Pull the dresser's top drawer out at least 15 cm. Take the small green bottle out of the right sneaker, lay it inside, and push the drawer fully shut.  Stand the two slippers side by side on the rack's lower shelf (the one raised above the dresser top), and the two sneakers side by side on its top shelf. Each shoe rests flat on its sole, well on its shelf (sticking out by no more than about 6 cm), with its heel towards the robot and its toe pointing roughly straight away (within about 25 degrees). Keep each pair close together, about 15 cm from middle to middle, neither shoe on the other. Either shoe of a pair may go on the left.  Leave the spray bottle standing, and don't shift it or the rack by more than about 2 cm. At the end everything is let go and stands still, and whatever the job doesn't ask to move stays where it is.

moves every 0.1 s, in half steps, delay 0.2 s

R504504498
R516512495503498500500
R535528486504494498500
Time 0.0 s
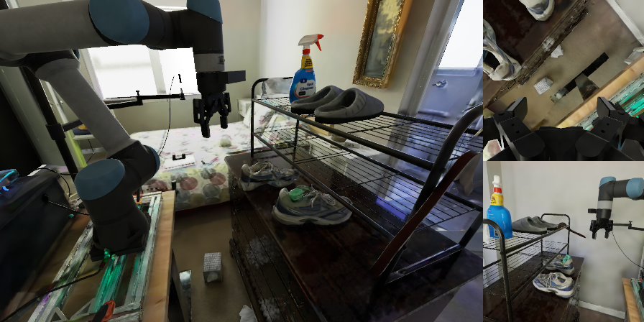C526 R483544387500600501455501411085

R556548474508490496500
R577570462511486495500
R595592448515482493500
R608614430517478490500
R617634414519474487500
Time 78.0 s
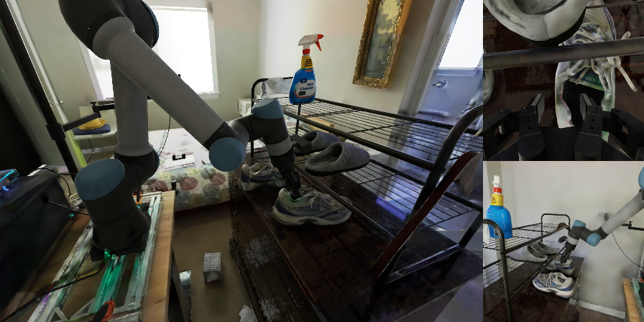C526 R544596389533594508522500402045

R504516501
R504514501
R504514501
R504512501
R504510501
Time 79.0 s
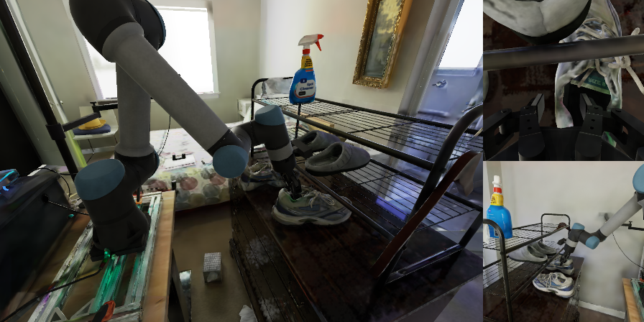C526 R546600389533594508522500402045

R504506501
R504508501
R504508501
R504506501
R504506501
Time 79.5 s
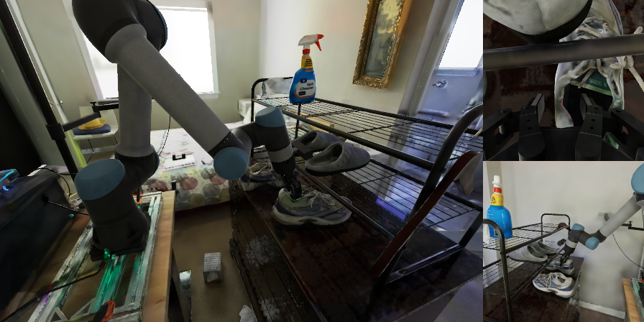C526 R546602390533594508522500402045

R503502500
hold
hold
hold
R503500500500500500460
R501500498500500500460
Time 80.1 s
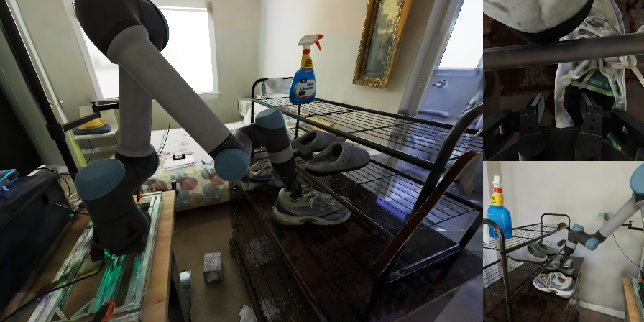C526 R546602390533594508522500402045

R500500500500500500460
hold
R500500500500500500467
R500498500500500500478
R500498500500500500481
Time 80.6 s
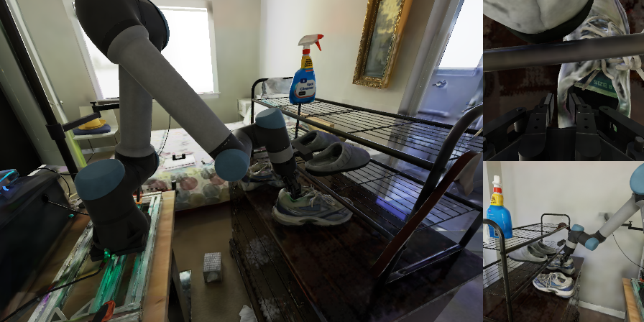C526 R546602390533594507522500402020

R500498500500500500481
R466476493499506512481
R430454484495512524490
R395428478495514531490
R368410474495514534490
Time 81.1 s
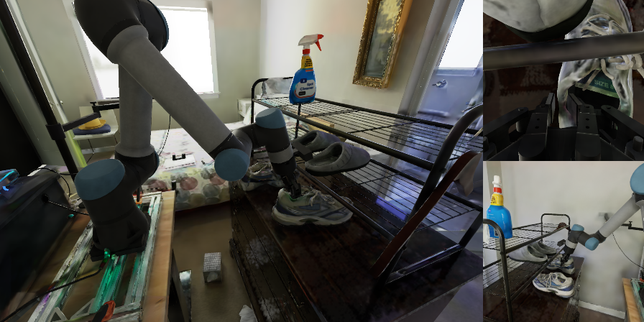C526 R545602390532595507522500402019

R357396473496510532490
R385416478498506523490
R382412479498504520490
R382404481500500517490
R374392480500500517490
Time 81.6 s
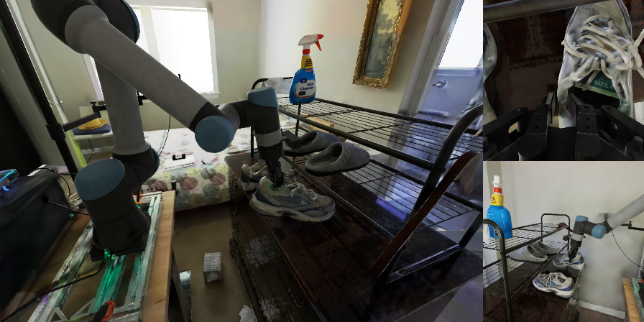C526 R528590386517598504516501401019

R372376482502498514490
R401400487502498511490
R404392489501496508490
R416378493504494505490
R418358497504494505490
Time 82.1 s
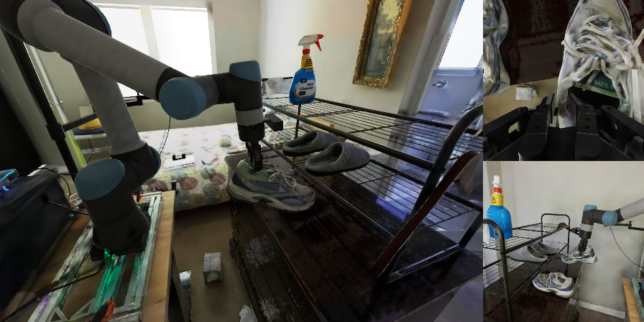C526 R511574384509600504516503401019

R430338504506492502490
R449370505504494501490
R461362509506494499490
R478354516507494497490
R494338523505494496490
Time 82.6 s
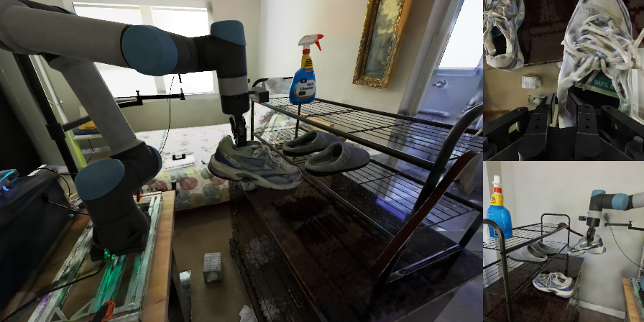C526 R500555384506600506520505402019

R512326531506494495490
R513362527505494496490
R524360532505494496490
R537360537505494496490
R550350544504494495490
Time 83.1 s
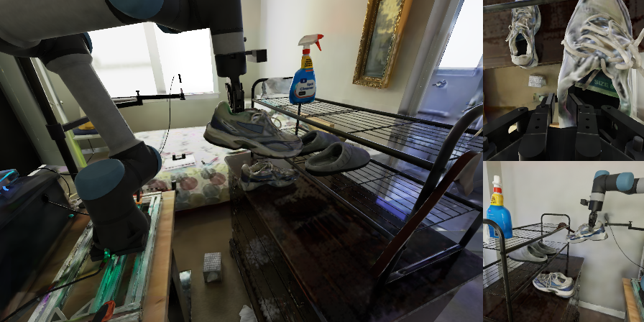C526 R500532387507599509523507403019

R543382536504496495490
R533416526
R520452517
R510476510
R504488505
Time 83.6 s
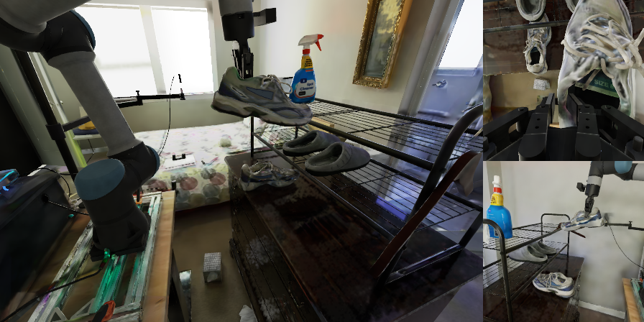C526 R505514392509599511525508404019

R502494504
hold
hold
hold
hold
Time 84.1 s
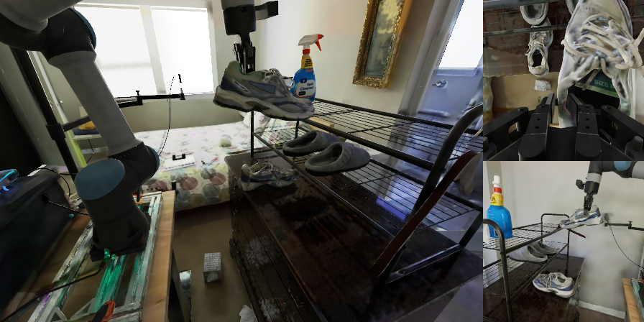C526 R506512393510599512526509404019

hold
R519500501
R569494511499498494490
R642490526499494487490
R721490547501490478490
R785498574501486471490
R739502565502488477490
R759518586502486474490
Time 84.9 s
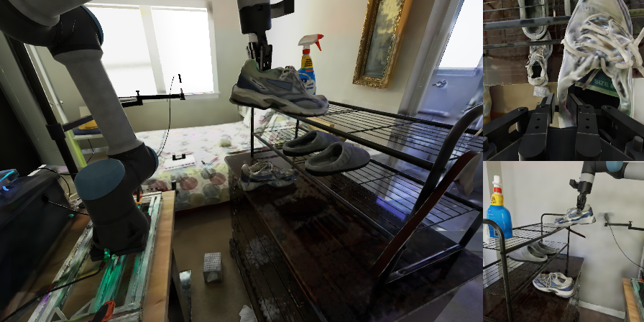C526 R520511395513598512528508404019

R756532600503486475490
R699530583502490480490
R689536587504490481490
R645534573503492485490
R603524552503494490490
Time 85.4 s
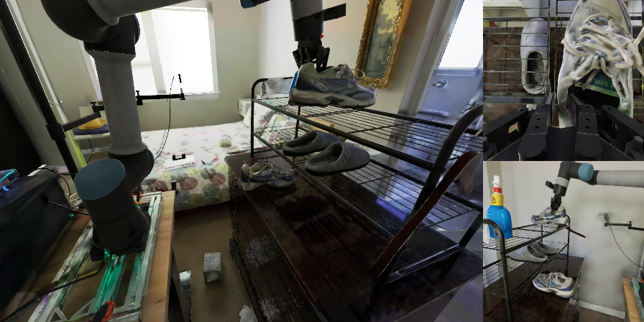C526 R558513408525596514535505406019

R564516534500496493490
R536508519
R519504509
R510502503
R504500501
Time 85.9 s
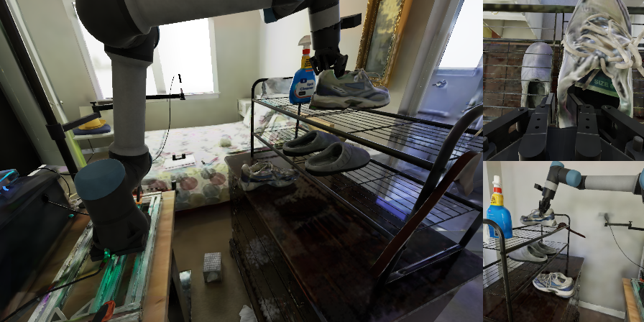C526 R572517415529594516538504408019

hold
hold
hold
hold
hold
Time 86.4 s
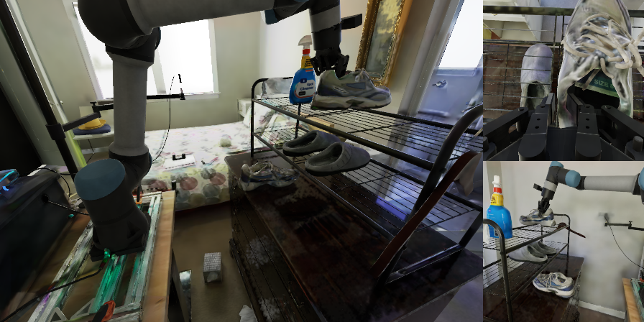C526 R573517416530594516538503408019

R500510500
R500530500
R500540500
R498536499
R498526499
R497514500
R496506499
R496502499
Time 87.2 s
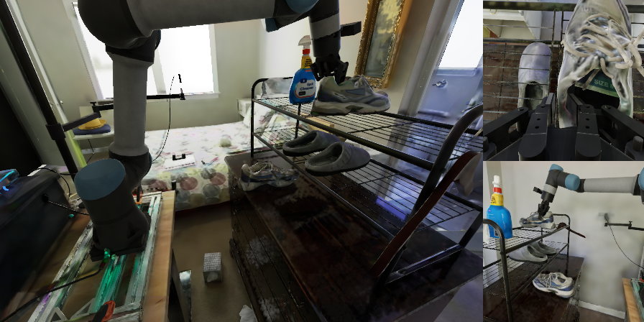C526 R574521416530594516538503408019

hold
hold
hold
hold
hold
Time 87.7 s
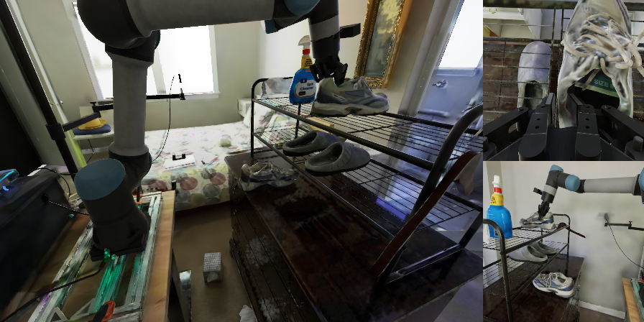C526 R573522415530594516538503408019

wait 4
R503500500500500500526
R503500500500500500526
R503500500500500500526
R503500500500500500526
R492454497500502500522
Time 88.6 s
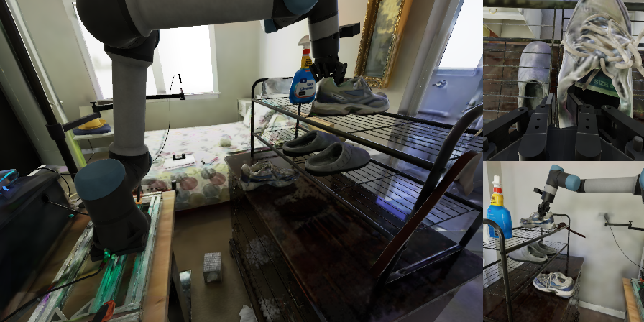C526 R573522415530594516538503408021

R484410495502502501507
R506386526500504503500
R532376555499506504500
R534406555499504504500
R530440547
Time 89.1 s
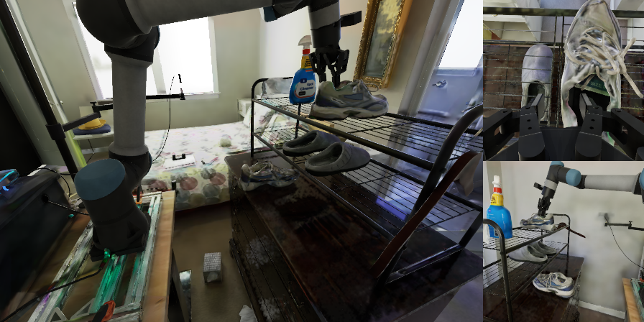C526 R573513416530594516537504407045

R518470530
R507488517
R503498510
R501504506
R500506503
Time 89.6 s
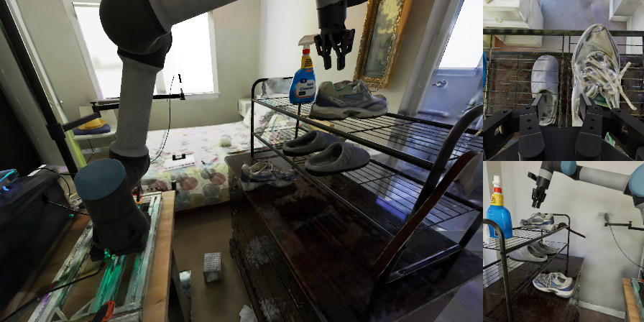C526 R577503422529594515536504407045

R500506503
R500504500
hold
hold
R496502499
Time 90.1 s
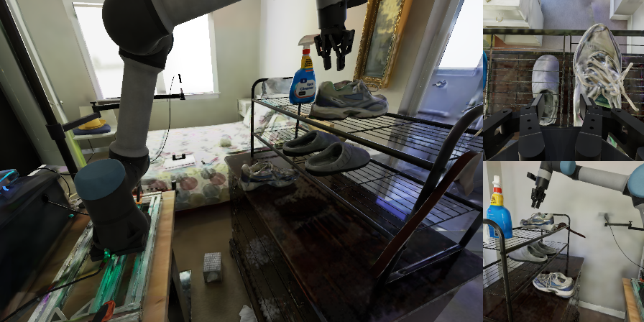C526 R577503422528595515536504407045

R483508503498502499500
R464516506498506499500
R437524509500508497500
R411536510500512497500
R386550511499514494500
R361566511499516494500
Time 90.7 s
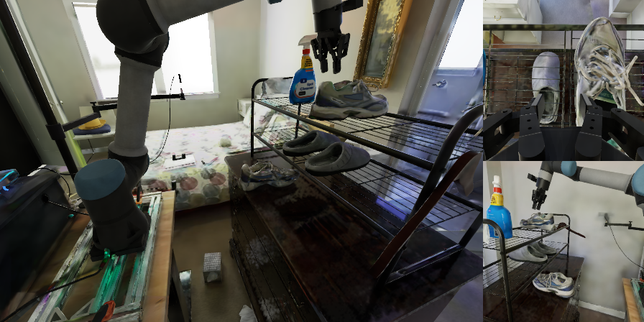C526 R574506423528595514534504406045

R343580509499518494500
R328594506499520494500
R321604501499520494500
R319610497499520494500
R327610493500518493500
